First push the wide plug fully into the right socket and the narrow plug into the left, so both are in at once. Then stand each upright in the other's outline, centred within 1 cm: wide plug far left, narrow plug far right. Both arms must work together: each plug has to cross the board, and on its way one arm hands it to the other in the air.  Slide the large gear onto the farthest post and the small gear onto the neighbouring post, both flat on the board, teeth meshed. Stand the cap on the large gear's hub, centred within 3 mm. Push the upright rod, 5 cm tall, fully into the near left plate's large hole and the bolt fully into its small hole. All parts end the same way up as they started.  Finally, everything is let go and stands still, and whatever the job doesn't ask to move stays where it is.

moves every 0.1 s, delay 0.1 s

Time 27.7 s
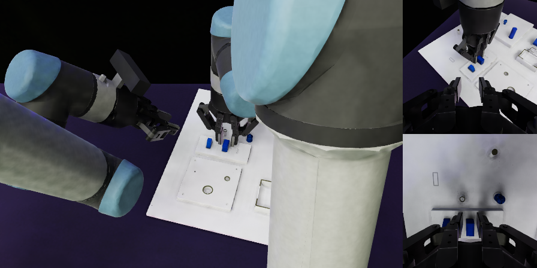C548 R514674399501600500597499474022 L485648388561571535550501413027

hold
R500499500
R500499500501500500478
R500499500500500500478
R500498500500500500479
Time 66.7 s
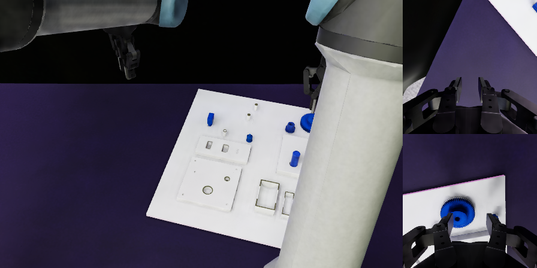C548 R570670416496598479589494456049 L459651432500600500549500413026

R488500500514505496500
R490499499512505497500
R492499499509503497500
R495500498506502498500
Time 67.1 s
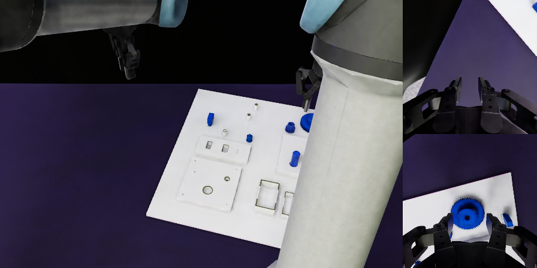C548 R566669416499600496586499449049 L459651432500600500549500413026

R497501499
R499501498
hold
hold
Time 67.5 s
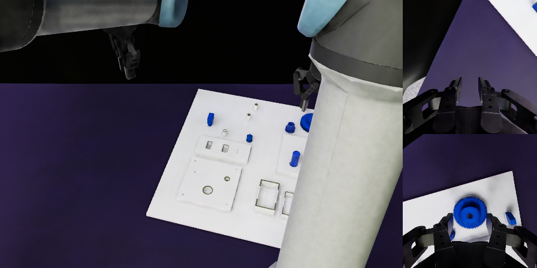C548 R565669416501600500586500448049 L459651432500600500549500413026

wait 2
R501505500
R501508500
R501511500
R500512499
R500511499
R501509499
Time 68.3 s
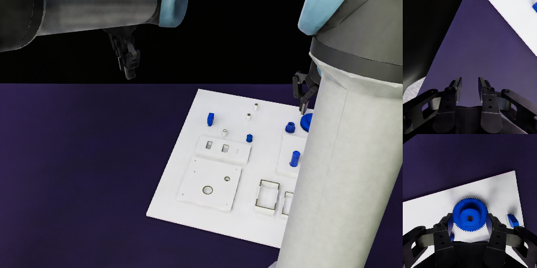C548 R565672416501600501586500448049 L459651432500600500549500413026

R501505499
R500504499
R500502499
hold
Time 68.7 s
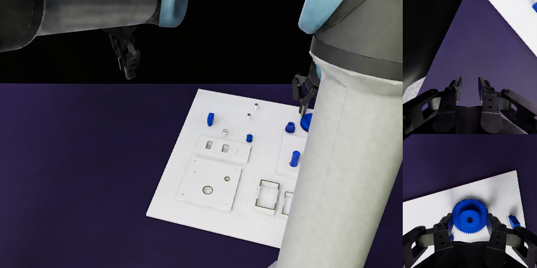C548 R565673416501600501586500448049 L459651432500600500549500413026

R500501499499500501460
R500501500499500500460
R500500500500500500460
R501500500500500500467
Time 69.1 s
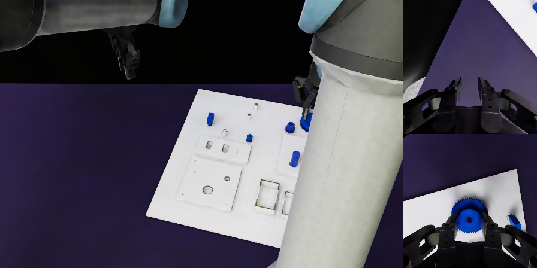C548 R565673416500600500586500448032 L459651432500600500549500413026

R501499500500500500469
R500499500500500500469
R500493501500500500469
R500487501
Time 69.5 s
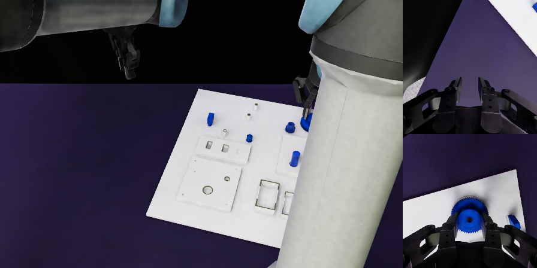C548 R565673416500600500586500448031 L459651432500600500549500413026

R500482501
R500481501
R500481501
R501480501
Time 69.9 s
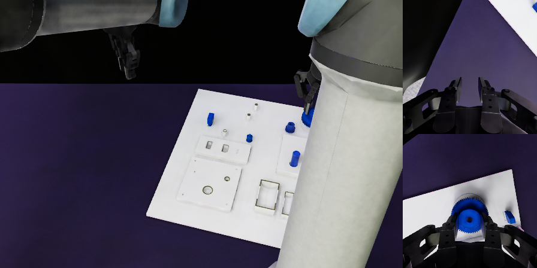C548 R565668416500600499586499448031 L459651432500600500549500413026

R500482501
R501488502
R500494502
R500496502
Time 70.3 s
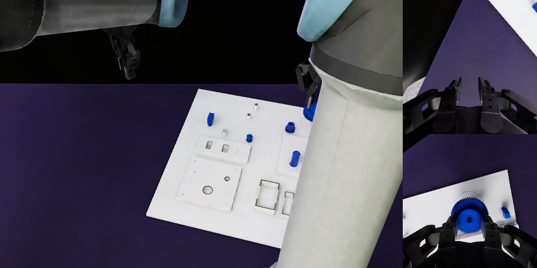C548 R565664416500600499586499448031 L459651432500600500549500413026

R500497502
R500497502
R500497502
R500498501
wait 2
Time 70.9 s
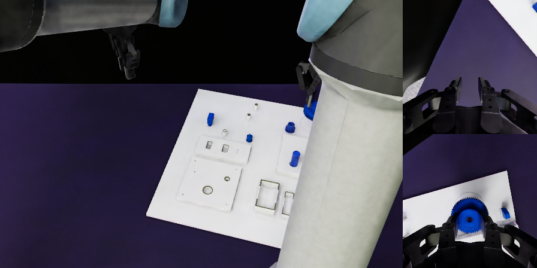C548 R566663416500600500586500448031 L459651432500600500549500413026

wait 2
R482502511
R439508532
R397515547
R398516540
R443511519
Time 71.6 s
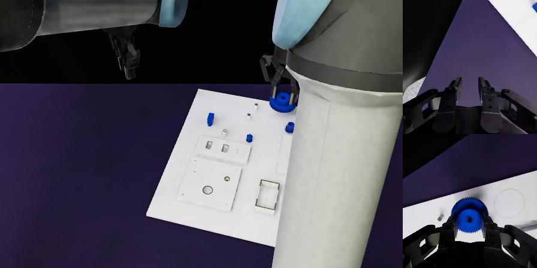C548 R542666426500600501586500448031 L459651432500600500549500413026

R484506504
R501504498
R500504498
R500503499
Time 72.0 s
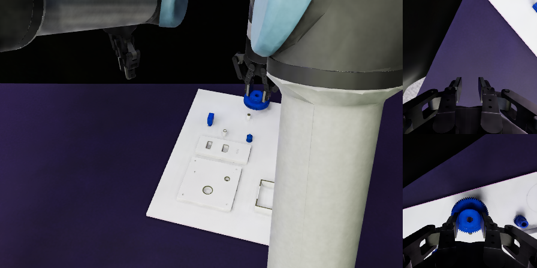C548 R533667429500600500586500448031 L459651432500600500549500413026

R500502499
hold
hold
hold
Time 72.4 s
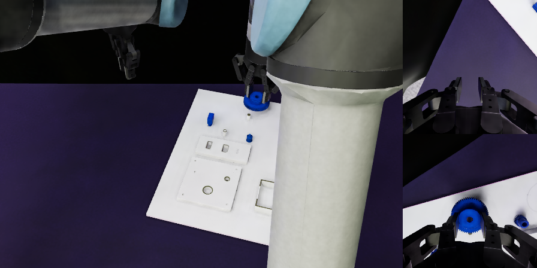C548 R533668429500600500586500448031 L459651432500600500549500413026

hold
R500501500
R500502500
R500503499
R500503499
R500503499
R500502500
R500502500
